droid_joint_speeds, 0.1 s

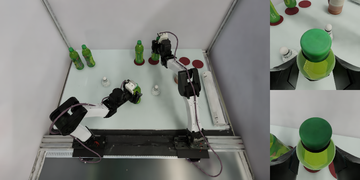R joints 15 138 109 17 2 2, 669 -130 148, 95 21 -21, 21 -98 -3, 66. L joints -44 88 28 47 0 0, 298 17 120, 70 -68 -21, -69 -72 0, 66. Camera -178 4 939, 51 3 -86, 1 -100 -2

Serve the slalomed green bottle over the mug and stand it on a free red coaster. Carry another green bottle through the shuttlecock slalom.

[0.00, 0.04, -0.02, 0.06, -0.02, 0.00, 0.71, 0.00, 0.00, 0.00, 0.00, 0.00, 0.00, 0.72]
